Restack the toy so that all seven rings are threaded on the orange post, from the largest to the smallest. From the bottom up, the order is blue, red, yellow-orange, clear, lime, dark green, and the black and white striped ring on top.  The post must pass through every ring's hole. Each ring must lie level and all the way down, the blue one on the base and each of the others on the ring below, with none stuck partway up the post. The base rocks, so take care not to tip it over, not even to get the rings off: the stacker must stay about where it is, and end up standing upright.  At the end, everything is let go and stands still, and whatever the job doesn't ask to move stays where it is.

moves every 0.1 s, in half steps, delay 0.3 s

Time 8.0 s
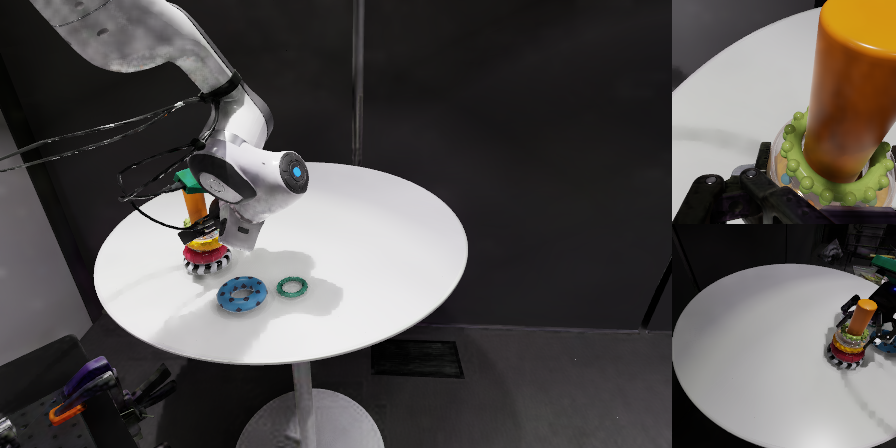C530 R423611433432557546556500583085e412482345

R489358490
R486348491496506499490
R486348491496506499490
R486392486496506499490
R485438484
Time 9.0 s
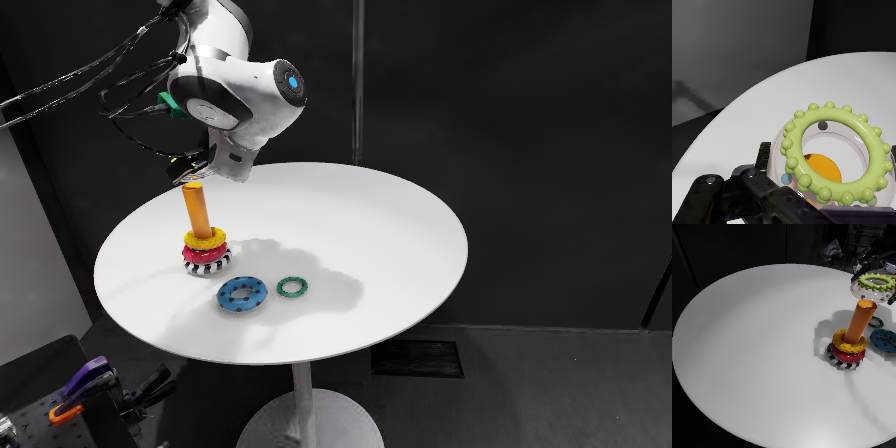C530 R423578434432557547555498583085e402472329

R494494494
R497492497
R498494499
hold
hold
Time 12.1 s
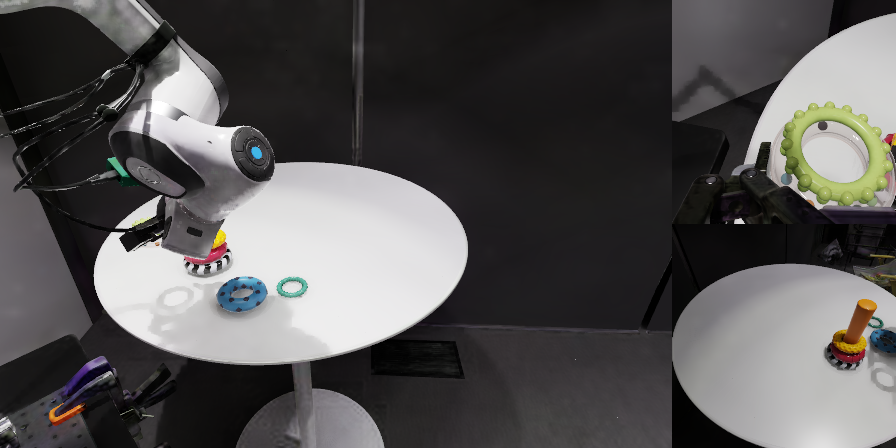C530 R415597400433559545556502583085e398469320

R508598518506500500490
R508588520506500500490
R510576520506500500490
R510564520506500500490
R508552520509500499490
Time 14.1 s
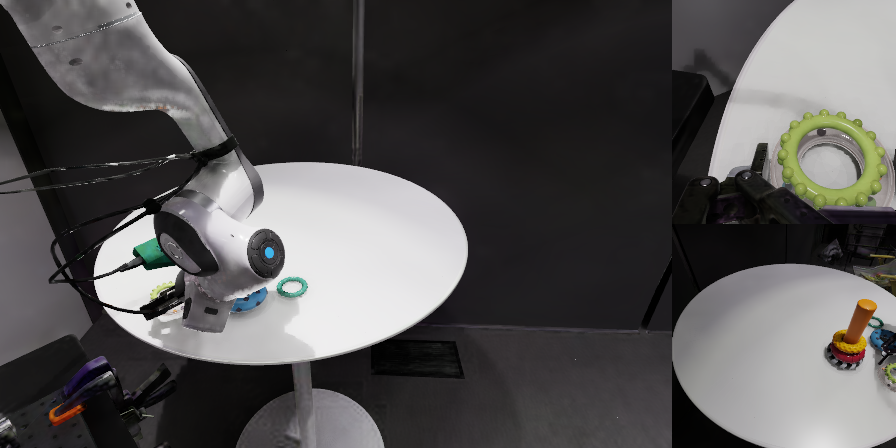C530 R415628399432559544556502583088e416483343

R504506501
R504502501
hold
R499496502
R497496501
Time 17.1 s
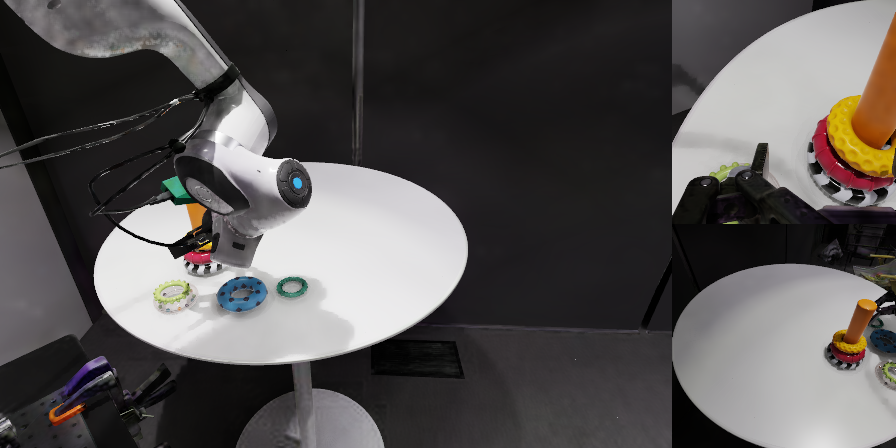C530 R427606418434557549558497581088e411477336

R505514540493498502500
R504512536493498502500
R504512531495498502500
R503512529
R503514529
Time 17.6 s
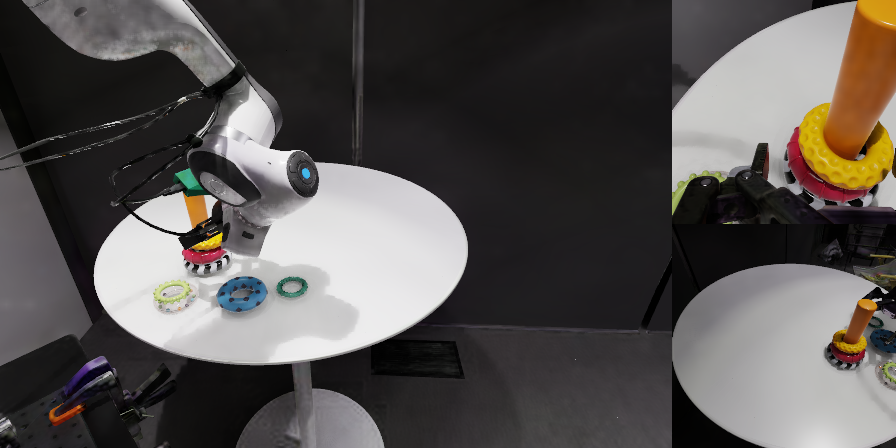C530 R429606424433557548557498582088e412479339

R503514529
R501514526
R499514521
R498512516
R498512512
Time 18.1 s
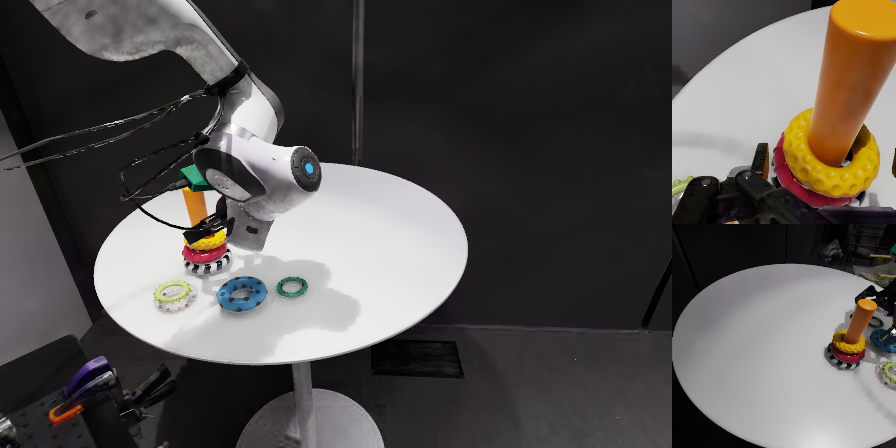C530 R429606427433557548557498582088e413481341

R499512510
R499512510
R499512510
R500508506
R501506504
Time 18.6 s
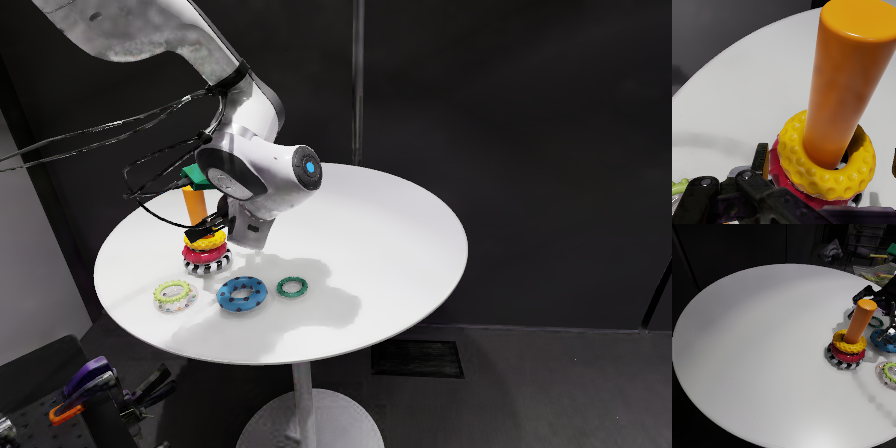C530 R429607428433557547557499582088e413481342

hold
hold
R499496496
R499496496
R499496496
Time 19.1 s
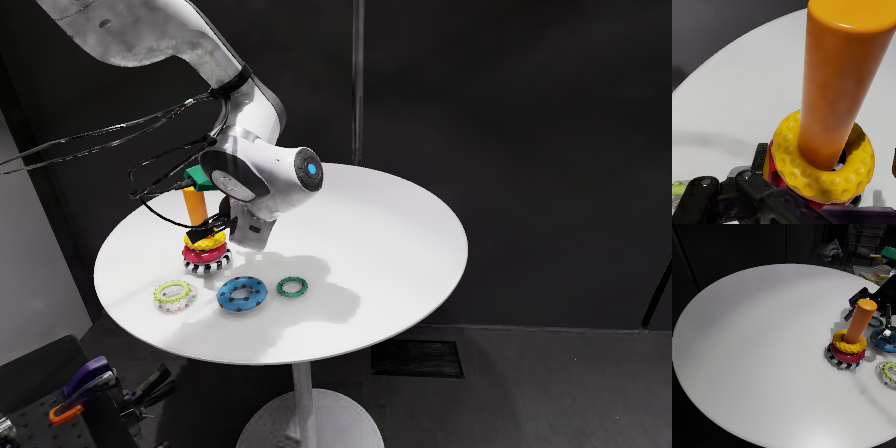C530 R429608430432557546557500582088e414483344

R499498496
R499498496
R499498496
R499496496
R480510514
R460522535
R459526538
R471542532
R490554522
R504552512499506496500
R510546508501504496500
R509532510503504497500
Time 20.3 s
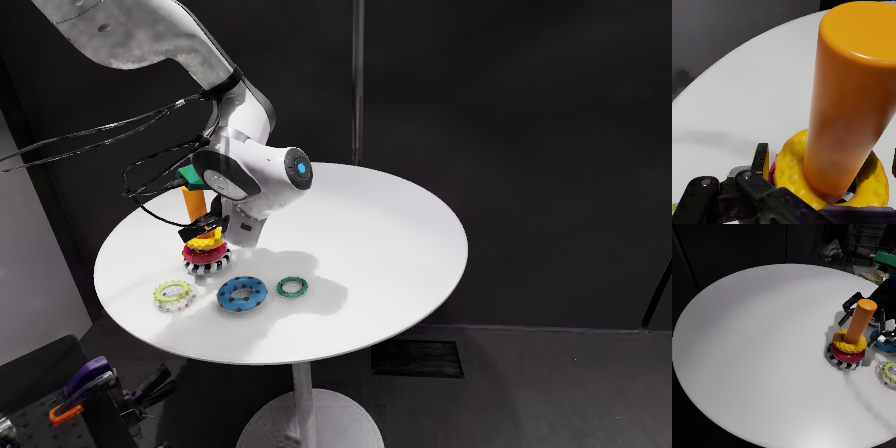C530 R423611432431557544555501584088e413483346

R509524512506502496500
R509520512506502496500
R509518512506502496500
R507518511506502496500
R507518511506502496500
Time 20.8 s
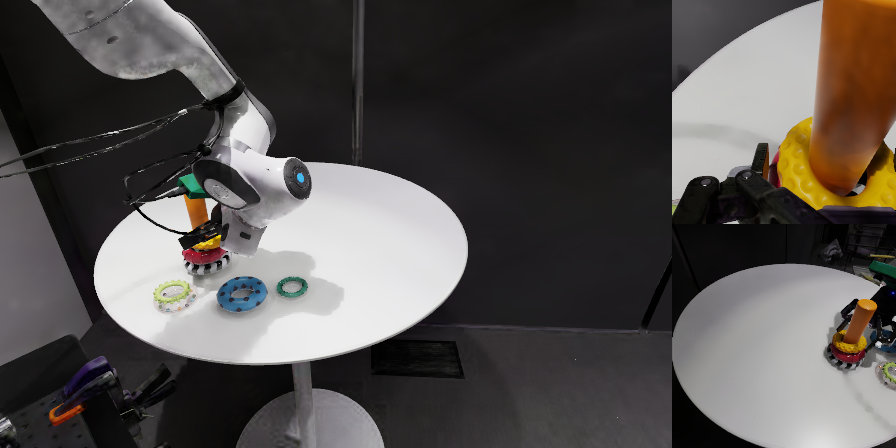C530 R423614432431558544555503583088e415485348

R506516508504502495500
R504512508
R500506506503500499478
R499500504500500500478
R499498502500500500481
R498498499500500500486
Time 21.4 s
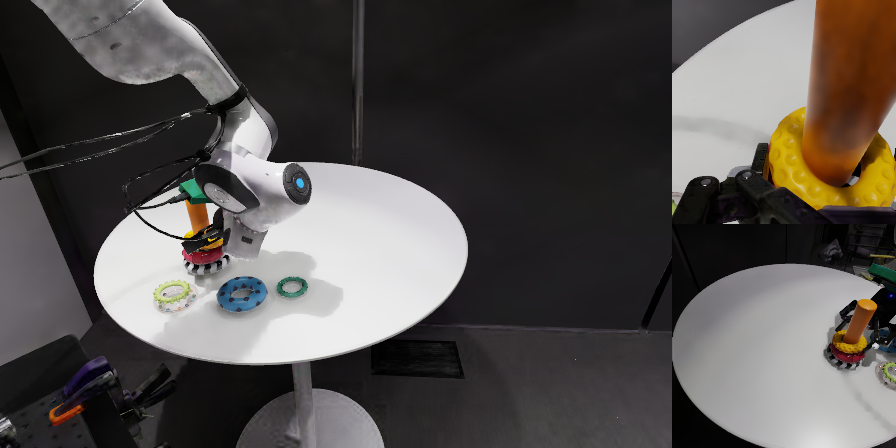C530 R424617433433558546556500583086e415486349

R498498499500500500486
R498498499500500500486
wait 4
R494478487
R490458475
R487420476
R487386478
R487350483
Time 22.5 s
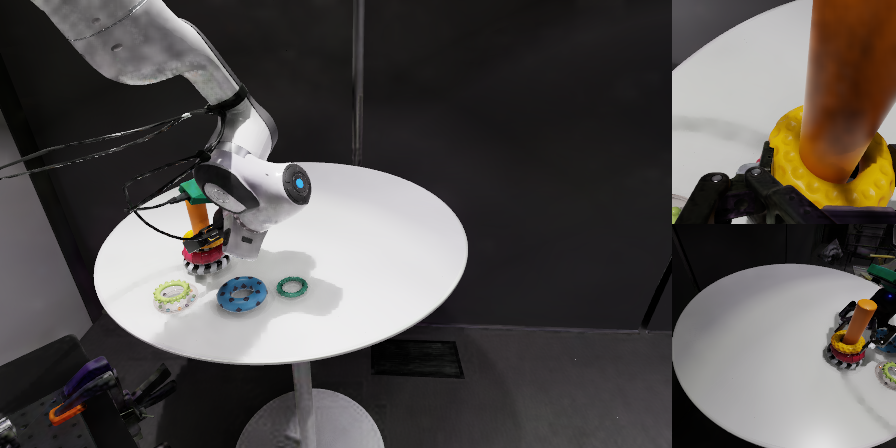C530 R424616434433558546556499583080e414485347

R487330483
R488320481495500502490
R486322480493500502490
R486374474493500502490
R487428472492500504490
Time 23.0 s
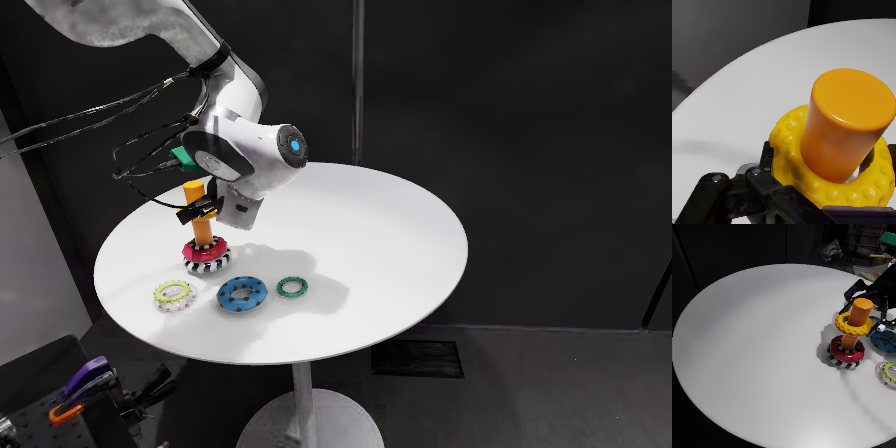C530 R424594436433557548556497582080e408478338

R487474470492498504490
R489498471490498505490
R492504474490498503490
R494500476492498504490
R496496482495498502490
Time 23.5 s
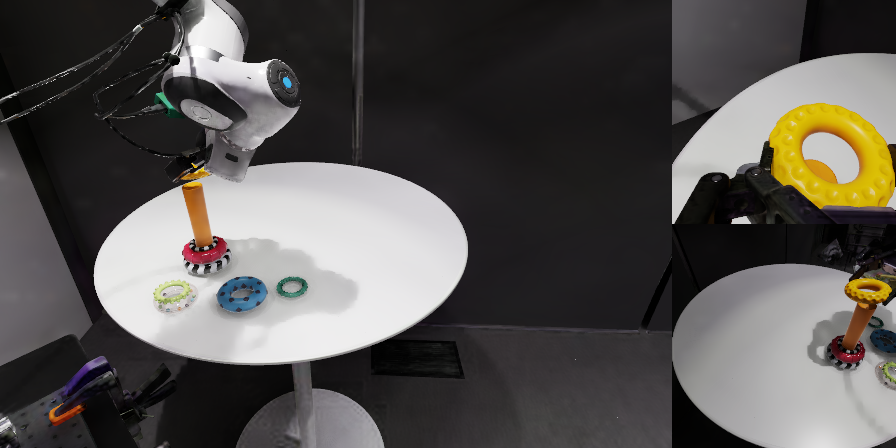C530 R423578435434557549557496582080e402472329

R498494489
R498492493
R497492497
R498494499
hold
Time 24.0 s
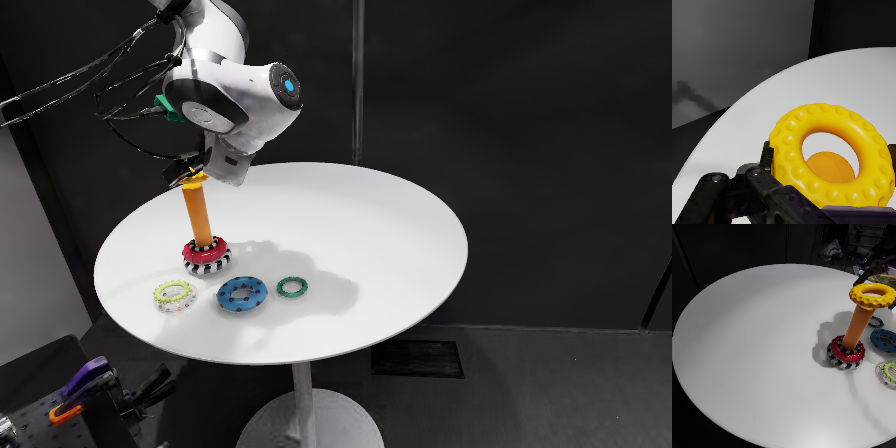C530 R422579433433558546556500583080e402472329

hold
hold
hold
hold
R515500529
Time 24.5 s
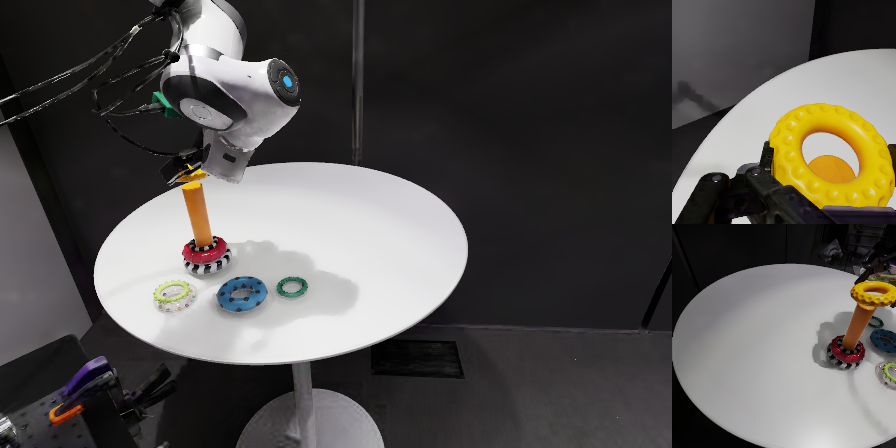C530 R422578432433558546556500583080e402472329

R527496554
R541496581
R550498599
R553506608
R552510610
R550528609
R547544606
R545554599
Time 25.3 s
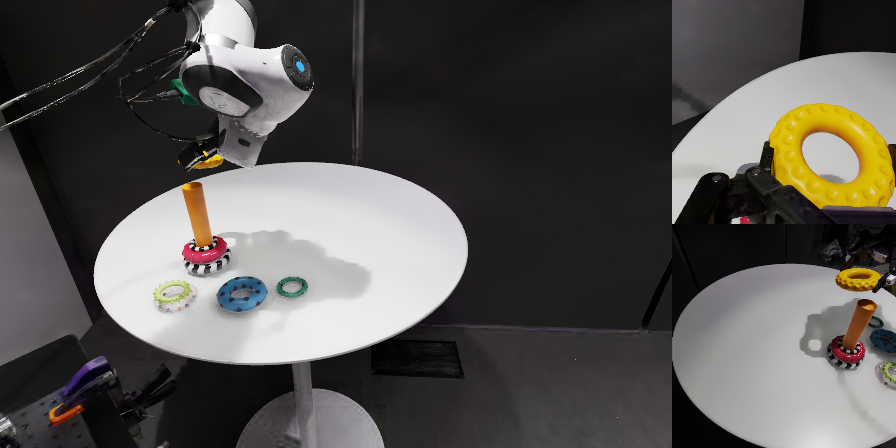C530 R429574445434559547557498582080e405476335

R535576580
R526592564
R520602552
R517608547
R518608545
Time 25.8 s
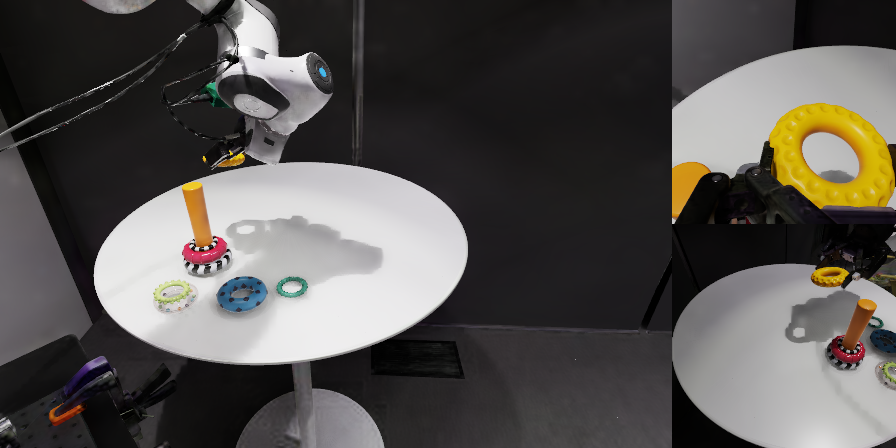C530 R435583458434559546557500582080e412484347

R519608547506500500490
R519608547508500501490
R519608549510502501490
R517608547510502501490
R516604544510502501490
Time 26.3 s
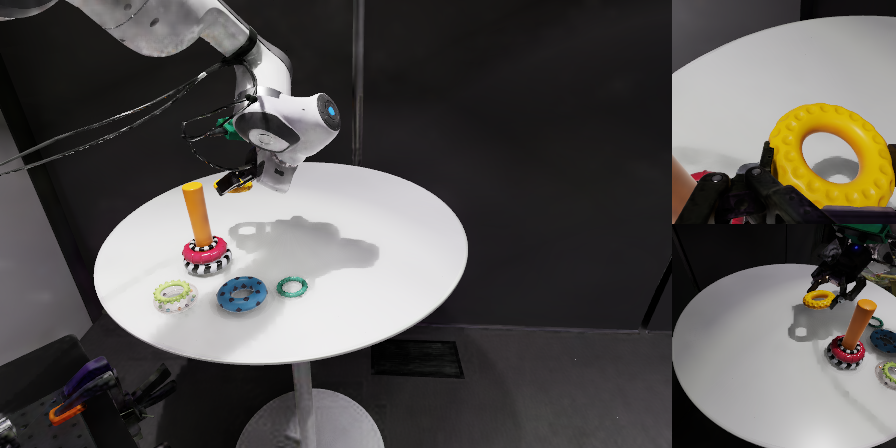C530 R437601460433560543556503583080e418494356

R514594539510502501490
R514580537510502501490
R513568534510502501490
R512556532511502500490
R513546530511502500490
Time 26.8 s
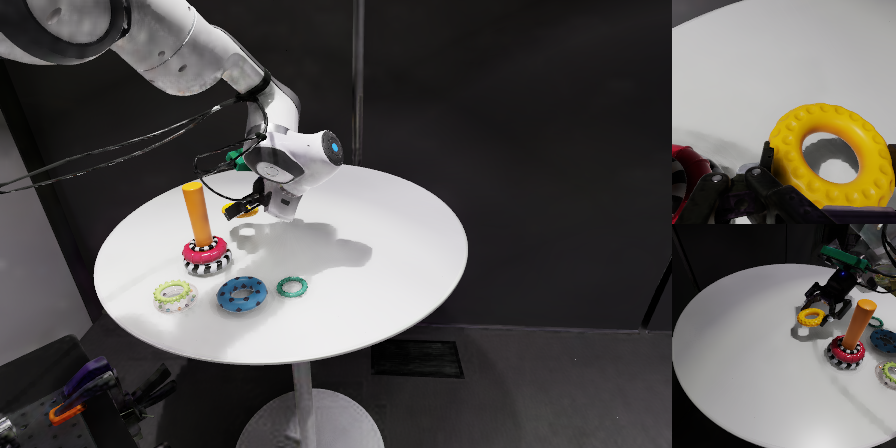C530 R438617463432560543556504583080e422503362

R511540527512502502490
R510536527512502502490
R508534524510504501490
R508534524510504501490
R506532524510504501490
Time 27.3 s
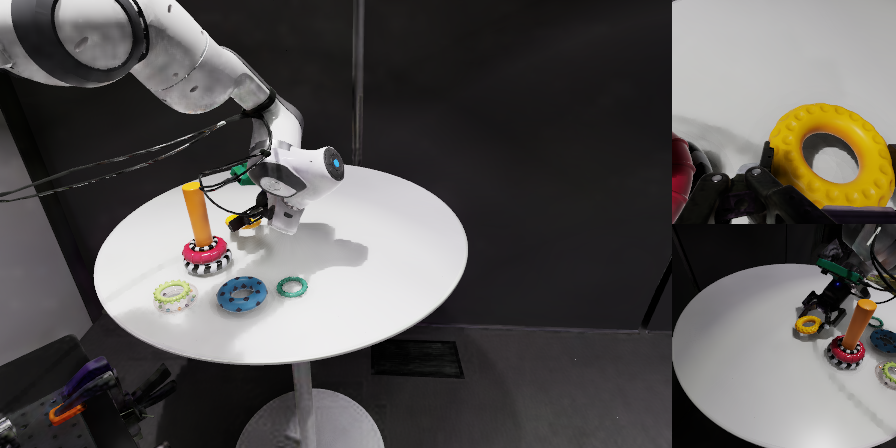C530 R438624464432560542555503583080e424508365

R507530522510502501490
R507524522510502501490
R509520522510504501490
R509516522510504501514
R507516522510504501508
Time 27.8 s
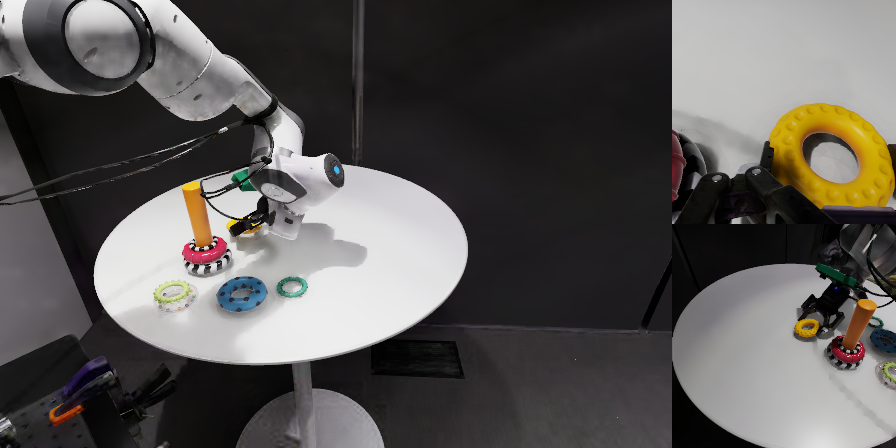C530 R438627464432560542555504583080e424510366

R507516522510504501508
R507516522510504501500
R507516515508502501500
R505512510506500500500
R504508506
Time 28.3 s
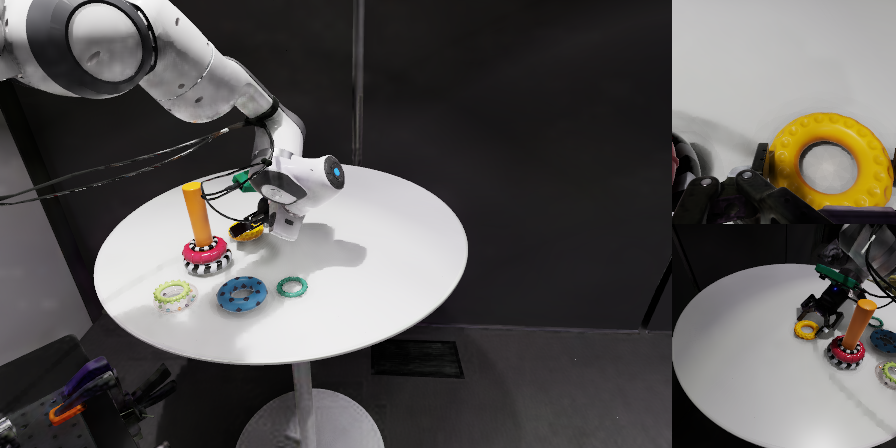C530 R439628466433559544556502583088e425512366

R501502504
hold
R498496499
R498496499
R499498497
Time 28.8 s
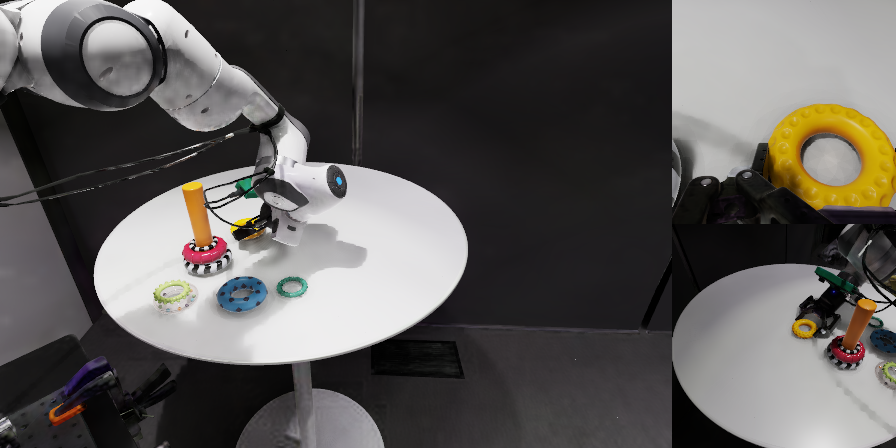C530 R440630467433558546556500583088e426514366

R497498497
R497498497
R497498497
R497498497
R497498497
R497498497
R497498497
R497498497
R498498495
R499498496
R499498496
R499498496
R508450488
R519404481
R521404452
R519422422
R512452400494500504500
R502474388496500505500
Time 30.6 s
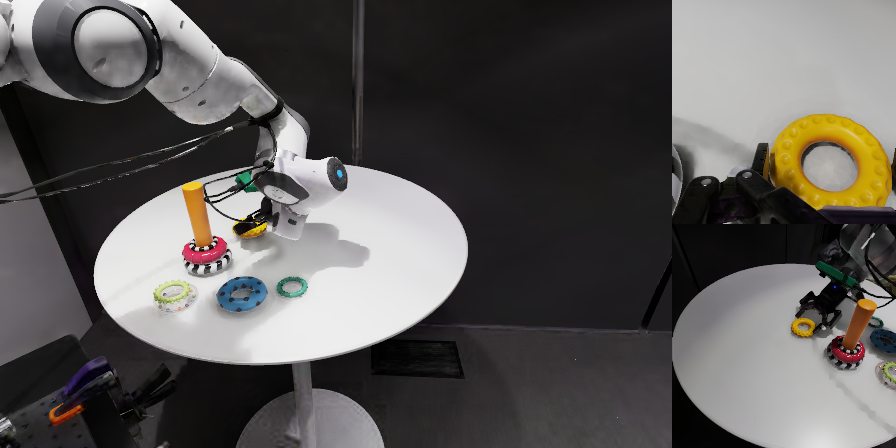C530 R442622467434558547557497582088e425509364

R494480385
R489480388
R477474392
R469468397
R464466404
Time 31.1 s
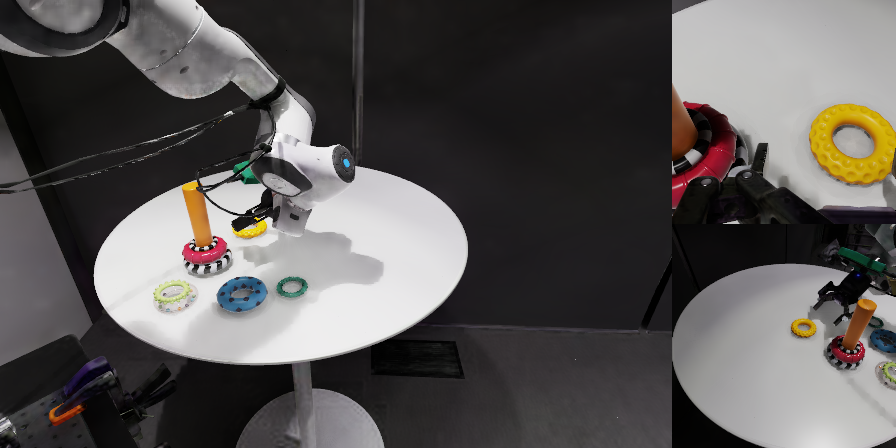C530 R444616450434558548558500581088e423498356

R471470428
R468474442
R467478454
R469482461
R474484467
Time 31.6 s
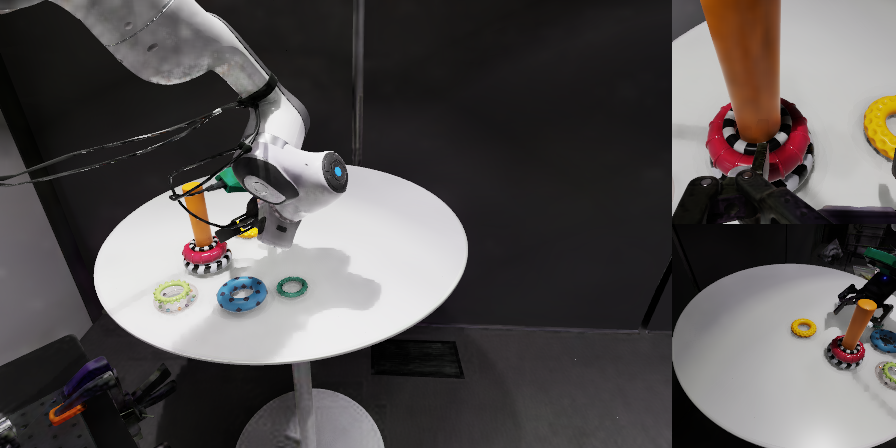C530 R439612436434558547558500581088e420489349

R479486475
R483488481
R486490485
R488492487
R489492490
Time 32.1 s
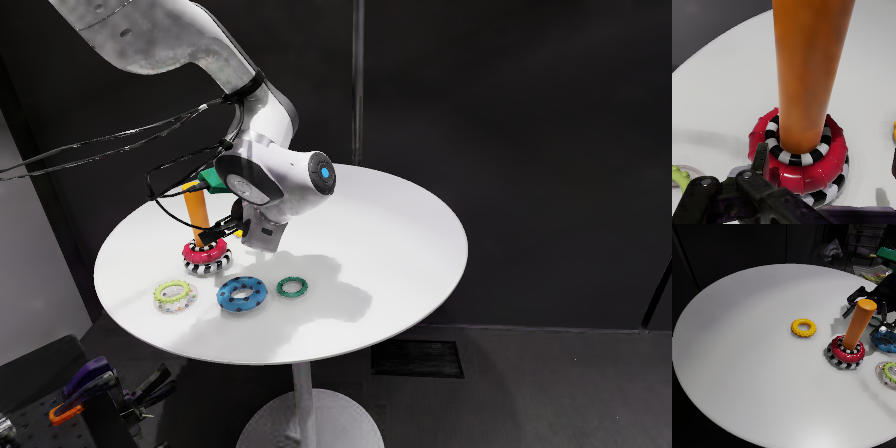C530 R434610430433557547558501582088e417485345

R490492492
R495494496
R498496499
R501498503
R504498506
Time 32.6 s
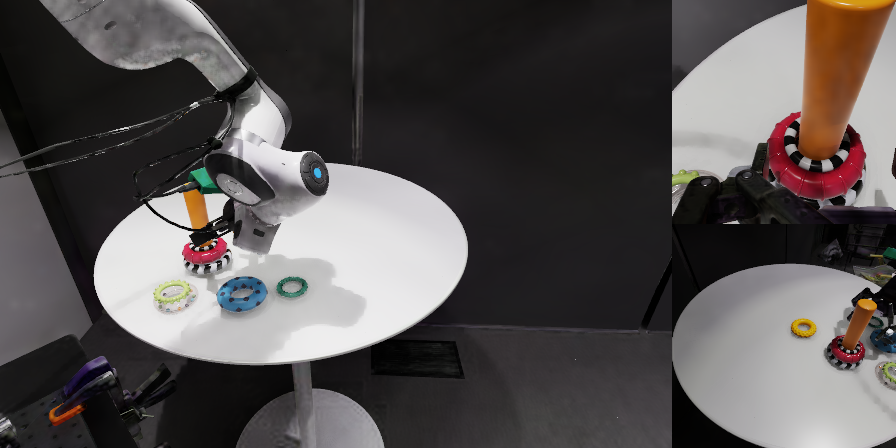C530 R431608427432557546557501582088e415483343

R504498506
R506498506
R504498506
R504498506
R503500503
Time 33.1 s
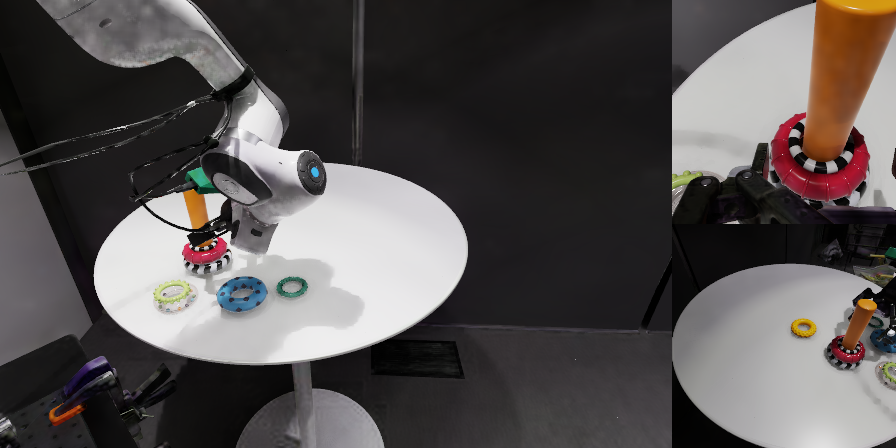C530 R431608427433558546557501582088e415482342

R504500501
R504500501
R504500501
R504500501
hold
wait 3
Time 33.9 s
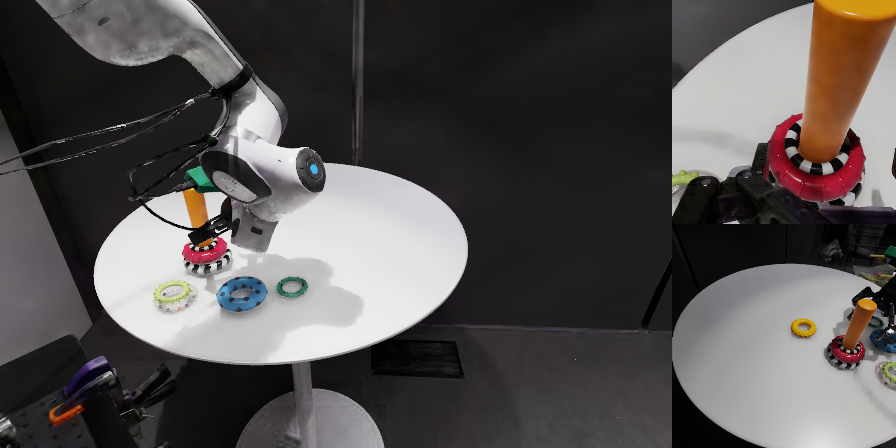C530 R431608428433558547557499582088e415482342

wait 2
R481520517
R461536531
R456544540
R464548536
R475546527
R489536517
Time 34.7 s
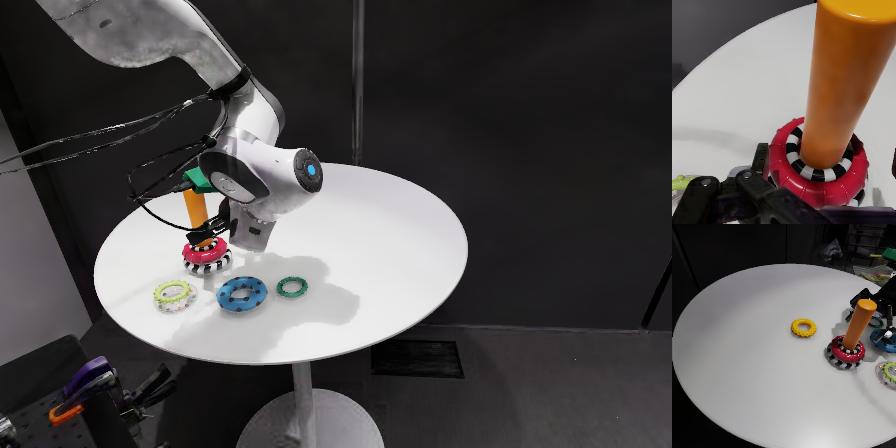C530 R427610430432558546556500583088e415483344

R496528511
R499518510
R500512511
R500508511
R500506511
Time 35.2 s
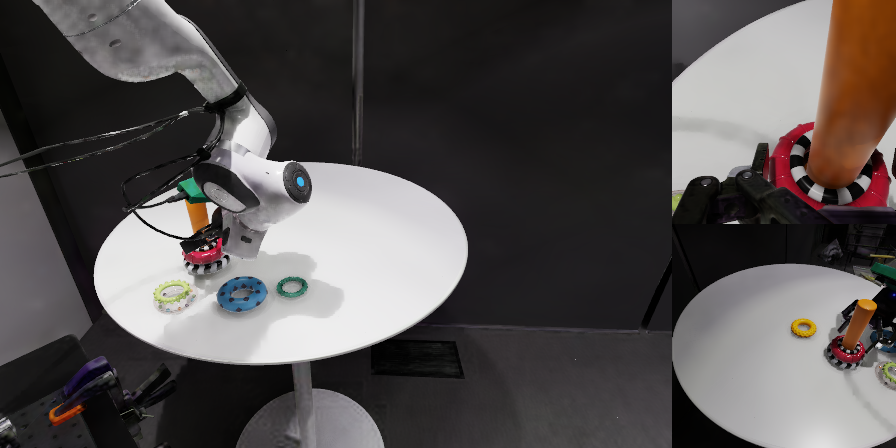C530 R424616431432558545555501583088e416485347

R500506511
R500506511
R499508508500502500463
R498508506500500500463
R501506503500500500466
R504502501500500500477
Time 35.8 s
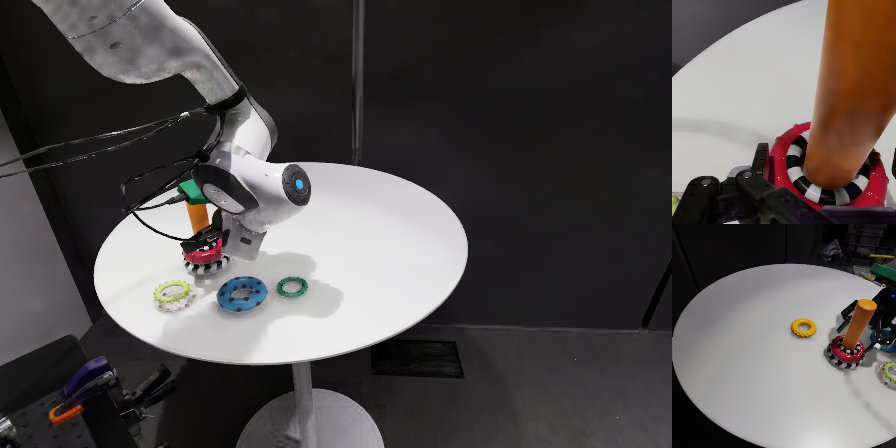C530 R424616432433558546556500583085e416486347

R504502499498500499487
R503502497498500499490
R501502498498500499490
R501502498500500500490
hold
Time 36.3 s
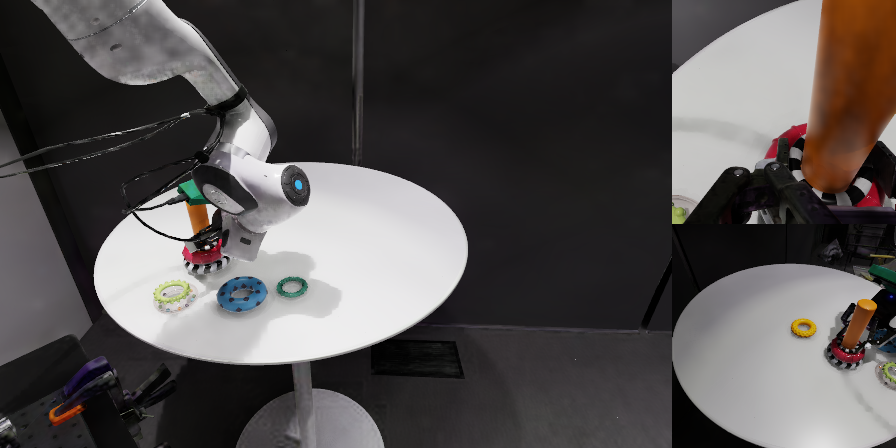C530 R424616433433558546556500583061e415486348

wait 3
R498480487
R495458477
R493418478
R489380483
R483340488
R481316489
R478356484
R477358481495500502490
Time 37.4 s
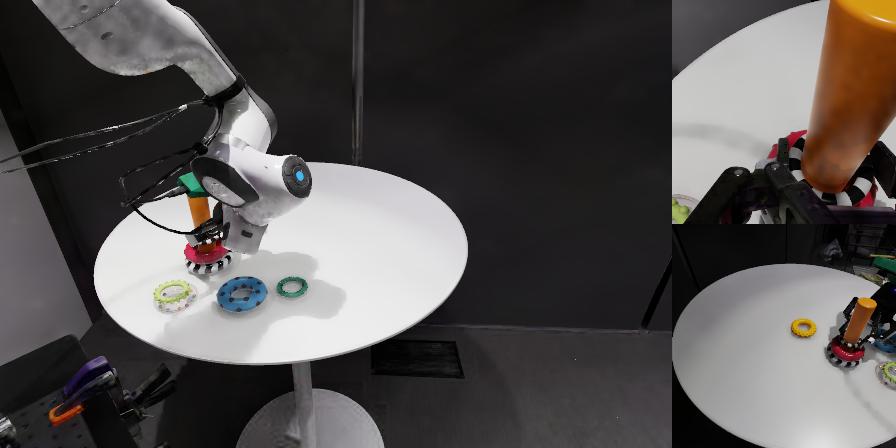C530 R425607433433558547557498582061e413482344

R474358478492498504490
R476392479492498504490
R478426479495498502490
R480458480495498502490
R480482478492498504490
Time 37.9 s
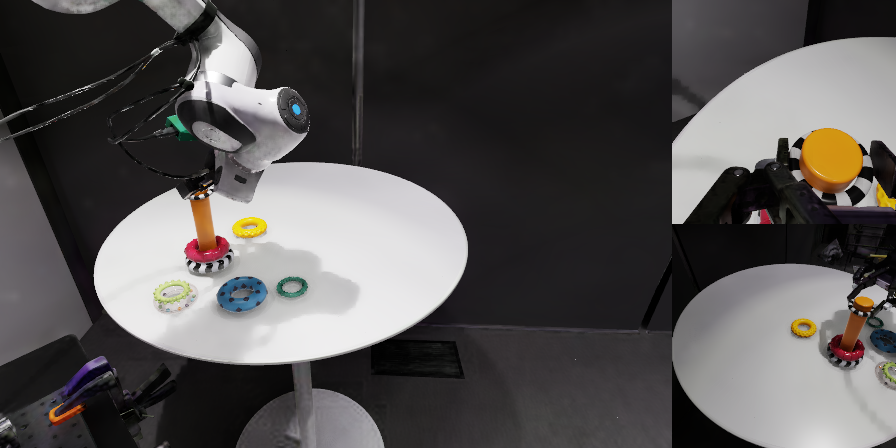C530 R425583435434557548557497582061e405474333

R481488476492498504490
R480488478492498504490
R485484482
R490484488
R494488494
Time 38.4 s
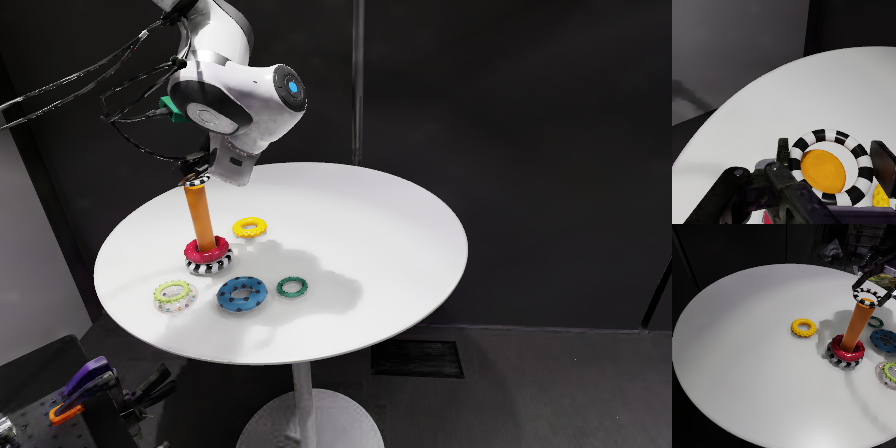C530 R424579434433558547557499582061e402472330

R497494497
hold
hold
R501504503
R503504503
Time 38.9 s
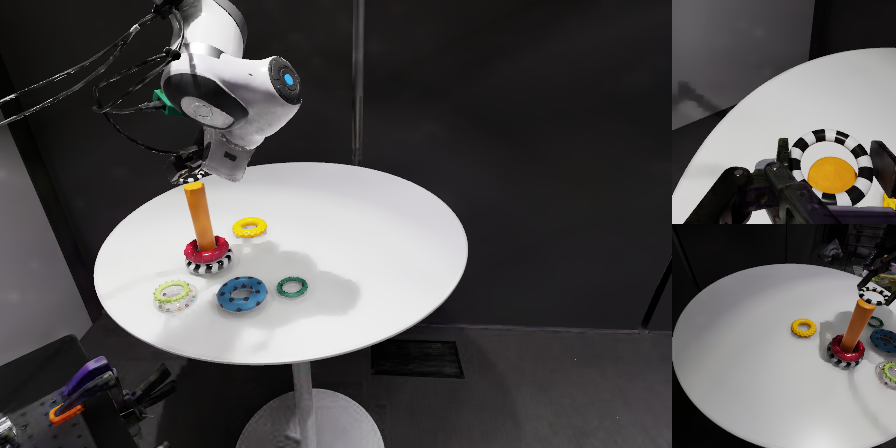C530 R422577432433558546557500582061e401472328

R503502503
R503502503
R503502503
R503502503
R503502503
R503502503
R532500505
R562498510
R583494511
R597494514
R603496514
R601498515
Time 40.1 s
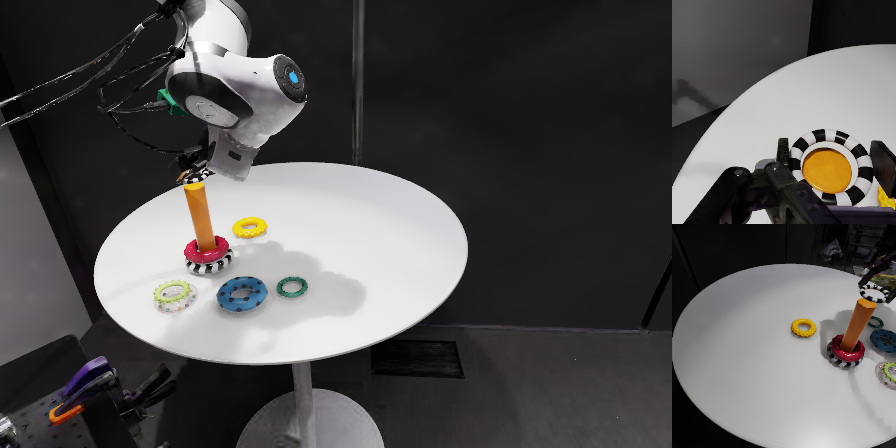C530 R428577432434559546557500582061e403472329

R598514516
R596528517
R589536517
R581552518
R573566516503496503490
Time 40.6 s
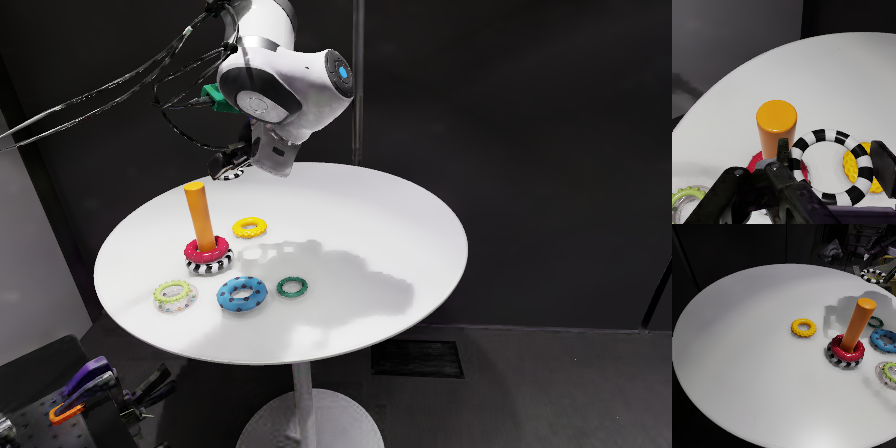C530 R446577433434559547558500582061e411477335

R567572515504494501490
R566576513506494502490
R566576513506494502490
R565574515506494502490
R565574515506494502490
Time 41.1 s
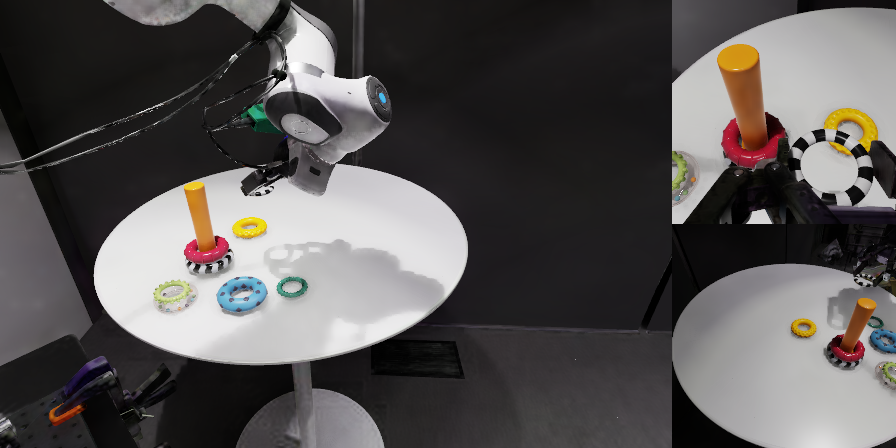C530 R459588434434559546558502581061e421486342

R567576515506496502490
R565574515506496500490
R565576515508496501490
R565576515508494503490
R563574514508494503490
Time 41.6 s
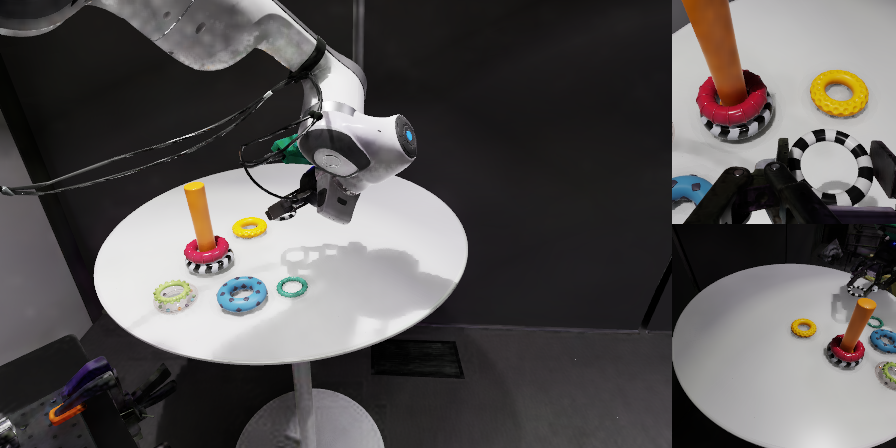C530 R469603435434560545558503581061e431497348

R552574514508496503490
R540570512508496501490
R529560513508496501490
R522548514510496501490
R518536515510496501490
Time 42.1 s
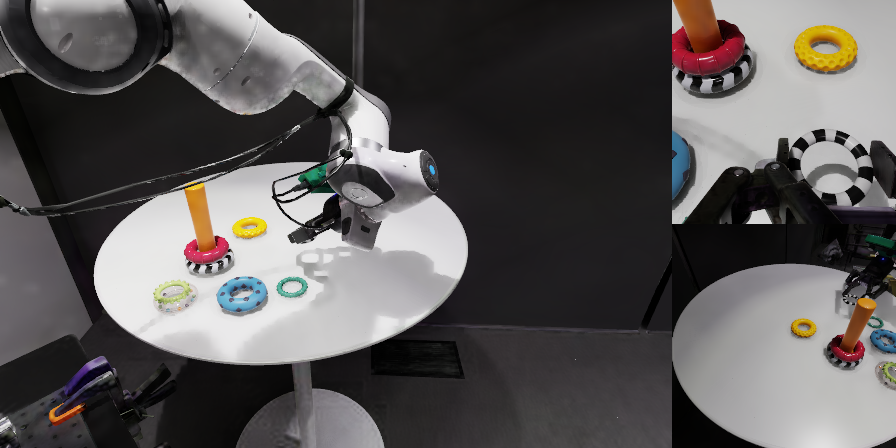C530 R479617435434560545558503581061e438509352

R516526514510498501490
R512520513510498501490
R509516512509498503490
R507516511509498503490
R505514510509498503490
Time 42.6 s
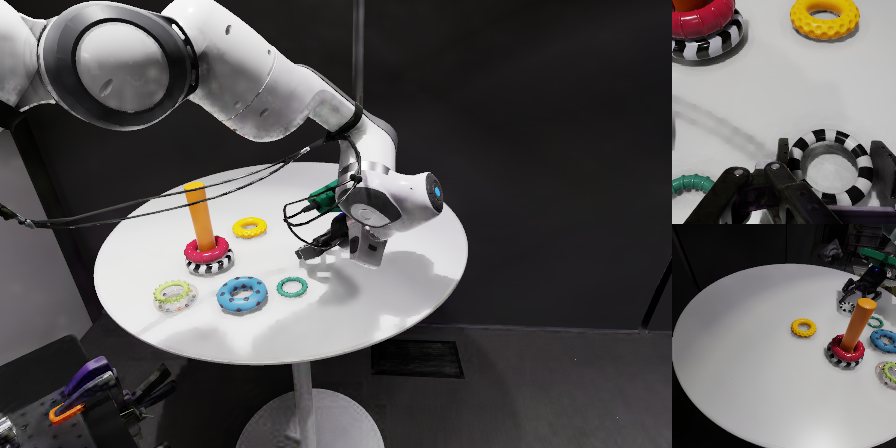C530 R481625436433560544557503582061e442517354

R505514510510500501490
R505512510510500501490
R505506510510500501490
R506502513510500501490
R506502513510500501527
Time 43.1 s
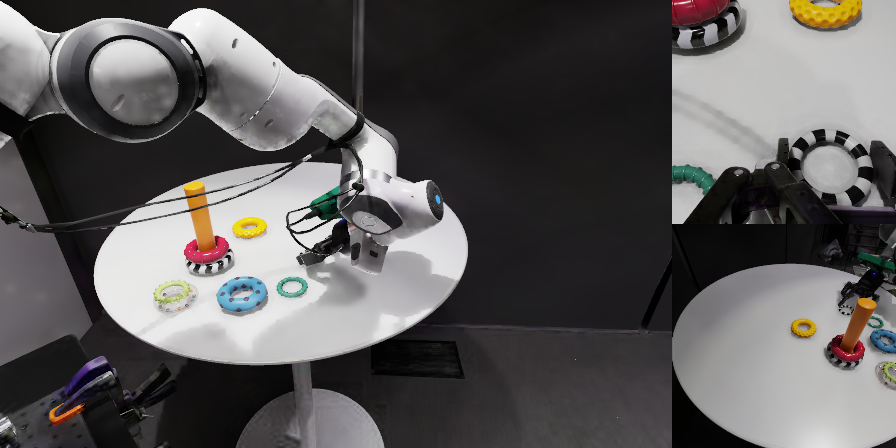C530 R481629436433560543556504582061e443520355

R507502511510500501527
R507502511510500501526
R505500510510500501517
R506498508508500501506
R504498508506500502500
